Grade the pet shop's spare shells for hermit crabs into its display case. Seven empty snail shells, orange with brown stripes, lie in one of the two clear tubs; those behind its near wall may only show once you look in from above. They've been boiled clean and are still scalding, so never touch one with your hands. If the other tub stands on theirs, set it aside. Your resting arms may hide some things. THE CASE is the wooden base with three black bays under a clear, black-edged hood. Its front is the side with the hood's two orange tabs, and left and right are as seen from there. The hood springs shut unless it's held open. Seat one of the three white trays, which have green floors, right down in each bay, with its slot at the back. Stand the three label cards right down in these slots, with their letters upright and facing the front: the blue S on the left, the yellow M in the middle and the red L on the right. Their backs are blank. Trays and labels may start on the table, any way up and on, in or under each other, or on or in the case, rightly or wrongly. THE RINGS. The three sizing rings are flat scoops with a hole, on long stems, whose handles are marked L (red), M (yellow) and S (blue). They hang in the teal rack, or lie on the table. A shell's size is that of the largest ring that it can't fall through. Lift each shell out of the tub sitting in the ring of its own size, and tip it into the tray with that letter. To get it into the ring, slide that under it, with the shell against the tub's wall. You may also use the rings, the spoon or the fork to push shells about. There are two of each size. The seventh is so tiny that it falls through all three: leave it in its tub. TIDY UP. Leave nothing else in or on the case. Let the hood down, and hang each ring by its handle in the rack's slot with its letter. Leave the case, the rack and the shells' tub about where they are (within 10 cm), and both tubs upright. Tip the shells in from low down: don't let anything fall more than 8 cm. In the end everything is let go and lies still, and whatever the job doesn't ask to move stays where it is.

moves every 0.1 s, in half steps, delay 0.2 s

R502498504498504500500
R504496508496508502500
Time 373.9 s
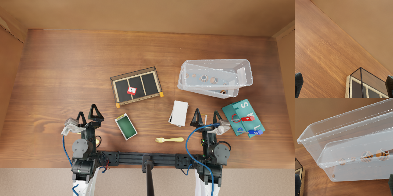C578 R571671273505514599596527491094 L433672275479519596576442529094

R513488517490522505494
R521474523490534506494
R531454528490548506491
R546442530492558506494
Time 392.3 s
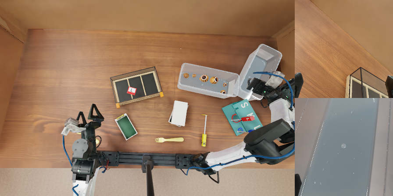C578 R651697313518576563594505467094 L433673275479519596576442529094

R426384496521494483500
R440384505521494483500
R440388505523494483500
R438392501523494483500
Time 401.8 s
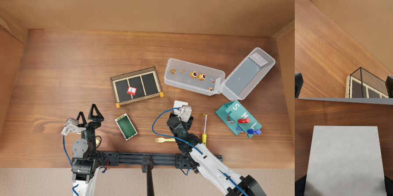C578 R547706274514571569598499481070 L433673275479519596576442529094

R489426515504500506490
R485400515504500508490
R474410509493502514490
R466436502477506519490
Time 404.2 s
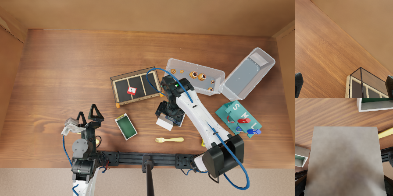C578 R523685260480586452589495454070 L433673275479519596576442529094

R461522490473508525490
R472524491481506521490
R478524497489506519490
R482528497491506516490
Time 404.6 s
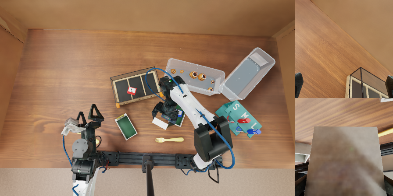C578 R519691259473576441588494452070 L433673275479519596576442529094

R486524495491506514490
R486510495491504512490
R486506497493504512490
R486506499495504512490
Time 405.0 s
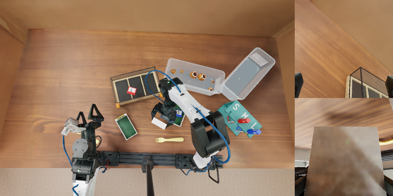C578 R518697258471574440587495452070 L433673275479519596576442529094

R488510499495504512490
R488510497495504510490
R490510497495504510490
R490508497495504510490
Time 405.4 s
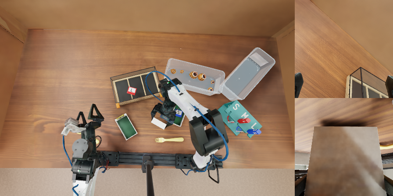C578 R518700258470574439587496452070 L433673275479519596576442529094

R490502497495504510490
R490500497495504510490
R490500497494502508490
R490500499494502508490
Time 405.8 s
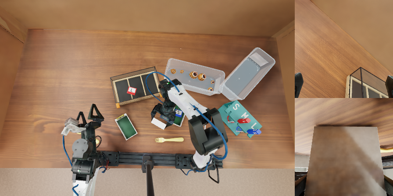C578 R518701258469573439587496451070 L433673275479519596576442529094

R492500498494502508490
R492500498494502508490
R494500498496502506490
R496500500
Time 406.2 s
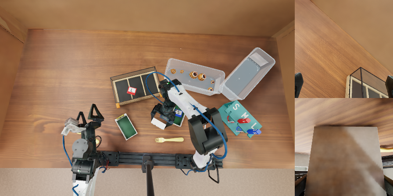C578 R517701258467572439587497451070 L433673275479519596576442529094

R496498500
hold
hold
hold
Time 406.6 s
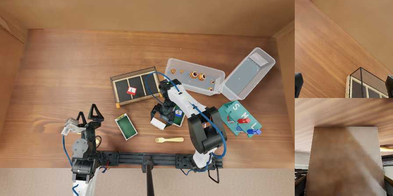C578 R517701258466571438587498450070 L433673275479519596576442529094

R500498500500500500526
R500498500500500500526
R500498500500500500516
hold
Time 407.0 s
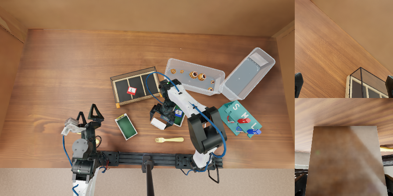C578 R517701258466570438587498450086 L433673275479519596576442529094

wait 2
R499488514504500502500
R497478526508500504500
R504462538508500504500
R510452544508500504500
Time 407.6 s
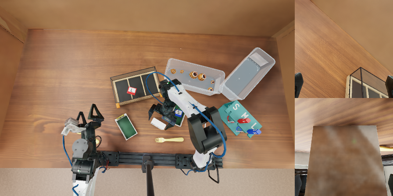C578 R517701258466570438587498450094 L433673275479519596576442529094

R520448543506498502500
R524450541
R544462544512498495495
R561472549518498491495
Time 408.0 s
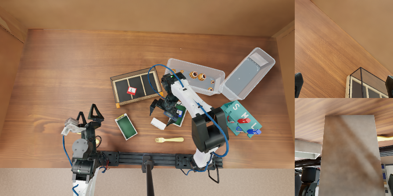C578 R518692264464570438586499449094 L433673275479519596576442529094

R562480543520498491500
R566480545523496489491
R572478544527494487492
R581474550531496486500
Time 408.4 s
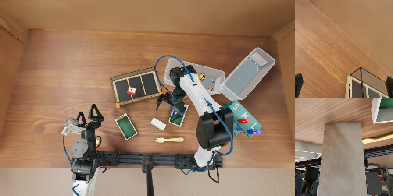C578 R526689270464574442585499447087 L433673275479519596576442529094

R564474539527496489500
R564468541529496486491
R568464545531496484491
R579462552533498480500
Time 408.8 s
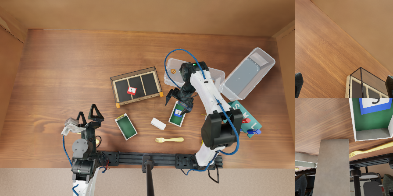C578 R537688277468581450584500446078 L433673275479519596576442529094

R566464541529498483500
R568464541529498481492
R572462544529498481492
R583460554533500478500
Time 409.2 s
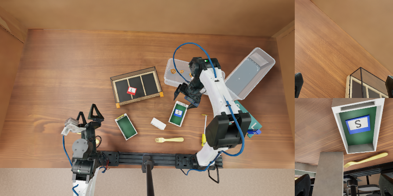C578 R546686283473587459583500445071 L433673275479519596576442529094

R568464543527498481500
R568464541527500479491
R572464546527500477491
R583462554529502473500
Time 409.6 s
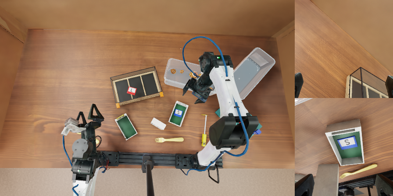C578 R557683290479593469582499443062 L433673275479519596576442529094

R568468547525502477500
R570476544523502475495
R575480548523502475495
R587480558525504473500
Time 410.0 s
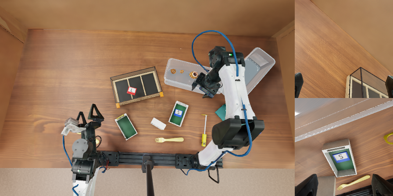C578 R567680296488597479581498441055 L433673275479519596576442529094

R572484544519502477500
R572490544519502477500
R575490548521502477500
R587490556523504475500
